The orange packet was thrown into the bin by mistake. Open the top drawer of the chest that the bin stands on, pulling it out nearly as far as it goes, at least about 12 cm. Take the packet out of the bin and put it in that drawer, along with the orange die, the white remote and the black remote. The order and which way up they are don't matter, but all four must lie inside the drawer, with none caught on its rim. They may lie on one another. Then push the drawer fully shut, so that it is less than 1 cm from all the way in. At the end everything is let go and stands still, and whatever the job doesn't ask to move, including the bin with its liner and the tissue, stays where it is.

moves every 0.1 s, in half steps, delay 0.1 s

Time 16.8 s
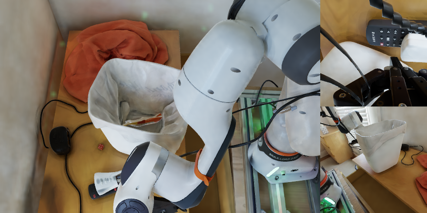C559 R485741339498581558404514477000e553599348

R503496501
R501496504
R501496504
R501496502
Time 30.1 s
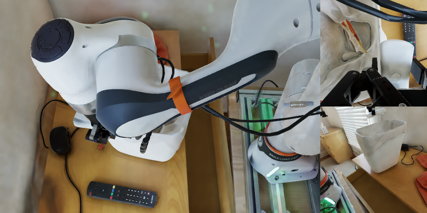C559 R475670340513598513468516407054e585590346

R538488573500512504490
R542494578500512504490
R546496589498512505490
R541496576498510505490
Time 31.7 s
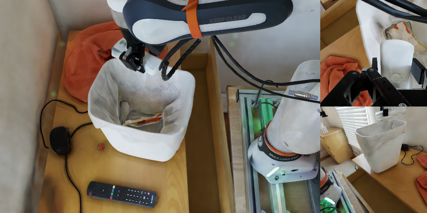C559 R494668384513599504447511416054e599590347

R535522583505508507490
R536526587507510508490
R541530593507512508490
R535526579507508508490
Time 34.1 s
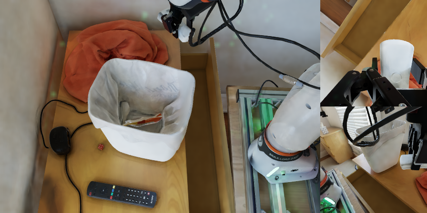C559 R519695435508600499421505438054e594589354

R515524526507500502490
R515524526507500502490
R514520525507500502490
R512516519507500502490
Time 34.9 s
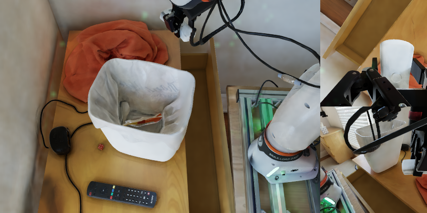C559 R521697438507600500420505440054e593589356

R507510508505498502490
R505506502
hold
R499498496
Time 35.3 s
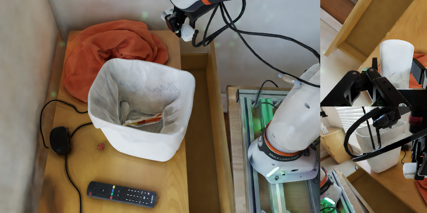C559 R522699440507600502421506439054e593589356

R499494496
R499494496
R501496497
R501498497
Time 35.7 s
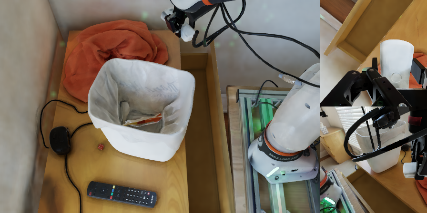C559 R521698439506600502421506439054e594589356

hold
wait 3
R512520519500504500490
R525540537500508500490
R535560555500512500490
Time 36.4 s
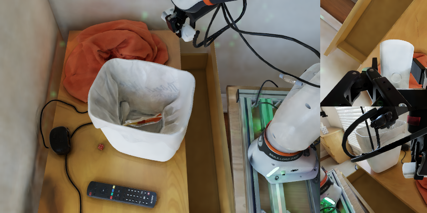C559 R523699440505600502420506440054e593589356

R531558552498512501490
R532564558498512501490
R531568561498512501490
R532572565498514501490
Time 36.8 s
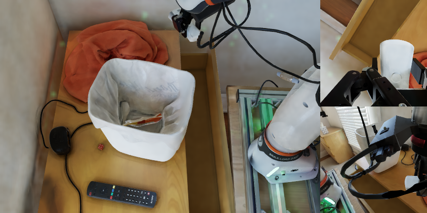C559 R528707447505600502417505445054e590589360

R526562554498512501490
R525566552497512503490
R521570554498512505490
R525576559498514505490
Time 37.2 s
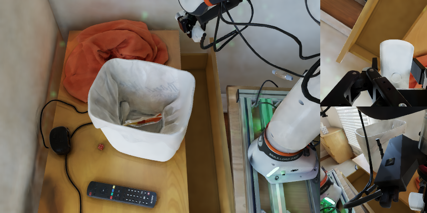C559 R534716454505600502414505449054e585590366

R522566551497512503490
R518574547497512503490
R513580544497510503490
R512590547497510503490
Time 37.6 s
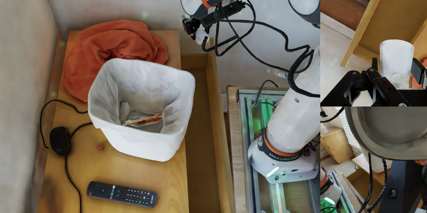C559 R538724458504600501412504453054e581592371

R510578541498508501490
R508584536498506501490
R503590529
R501588523
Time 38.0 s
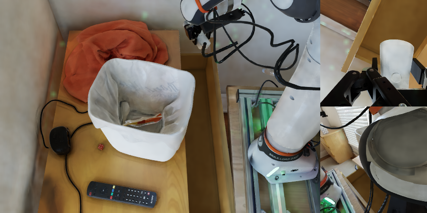C559 R540735462504600501410504456054e575595378

R510596520
R517600517497502499490
R519590514
R515596511497500499490
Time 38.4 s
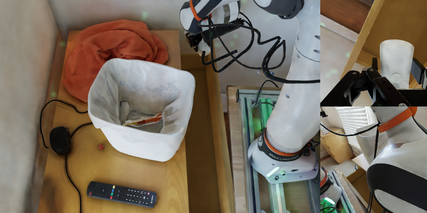C559 R543747463504600501410504456054e568599385

R509600512496498500490
R503592512
R496600512495492498490
R491606514495486498490
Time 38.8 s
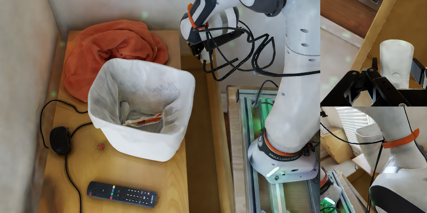C559 R546759462506600500412506454054e563605392

R486598514495484498490
R482590516495474498490
R482582516496464500490
R480570514496454501490
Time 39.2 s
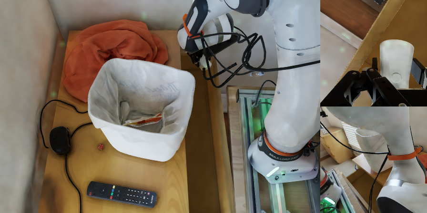C559 R545770463509600499417507444054e558612399

R482564514497448503490
R481576512495450504490
R478590509496452506490
R478604509496462506490
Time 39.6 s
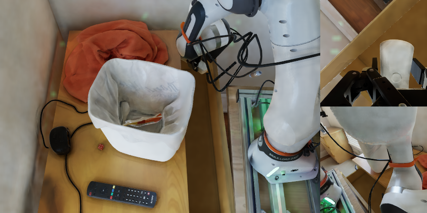C559 R543777463509600501435507425054e557617404

R479610506496472506490
R481598505495482504490
R481588507495488504490
R481574507498492505490
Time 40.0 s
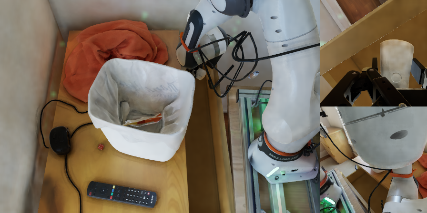C559 R542789463508600501447505415054e555626411

R483564507498494505490
R487558505498496505490
R489548504497498503490
R488542503497498503490
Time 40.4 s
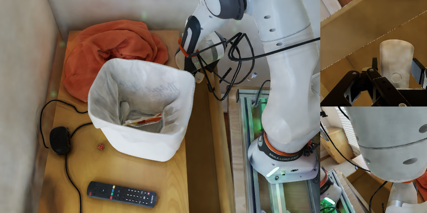C559 R541795464508600501450505413054e554631414

R488540503498498505490
R489540500496498506490
R491542499496498506490
R491544499495498504490
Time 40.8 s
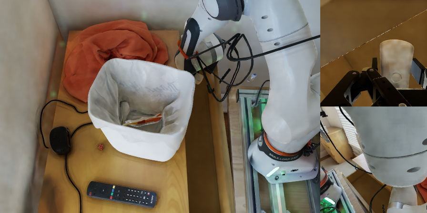C559 R540798464508600502452505412054e553634415

R491538499
R491532499
R491526499498502505514
R491522499498502505510
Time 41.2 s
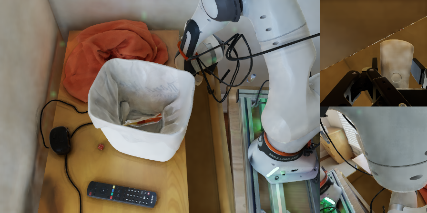C559 R540800464508600501453505412054e553636416

R492522497498502505510
R494522496497502503500
R496520495
R497516499
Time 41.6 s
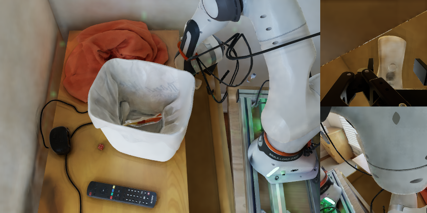C559 R539801464506600501453504412064e553637417

R498510501
R498504501
hold
hold
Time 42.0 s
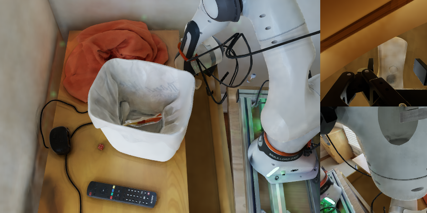C559 R539804464506600500453503412064e554639418

R499496498
R501496497
R501496497
R501496497
R501496497
R501496497
R501496497
R501496497
R501496497
R501496497
R501496497
R501496497
R502496499
R504498499
R504498499
R504498499
R504498499
hold
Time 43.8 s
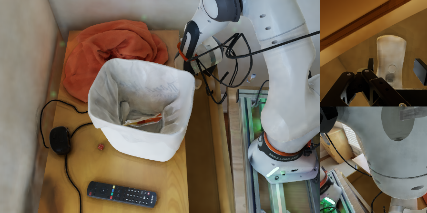C559 R539803464506600500453503412064e554638418

hold
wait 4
R500458500
R502414499
R504372499
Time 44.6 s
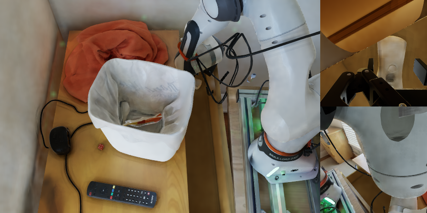C559 R539800465506600501453504412064e555634416

R507346495
R509328490496502501500
R511322485497500503500
R510322481
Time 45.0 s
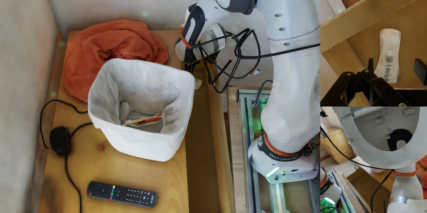C559 R538782466505600501452504412064e559622409

R510322477
R499328464
R485334452501498497500
R471342436502498495500
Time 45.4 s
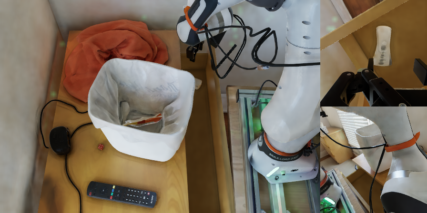C559 R538757464504600501452503412064e567605395

R458350422504498494500
R451354414504498494500
R451358414504500494500
R454358415505500496500
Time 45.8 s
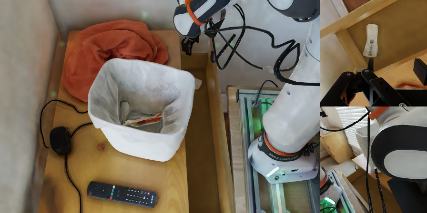C559 R531736454507600502454505411064e575595377

R452358416505498496500
R452358416
R452360416504496499500
R451362414
